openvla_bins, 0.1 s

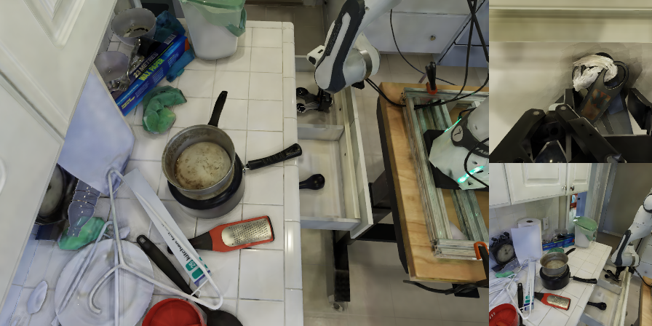R 278 -220 1143, 0 46 89, -4 89 -46, 56. Camera 755, 0 -46 -89

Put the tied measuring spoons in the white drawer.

128 128 128 128 128 128 64
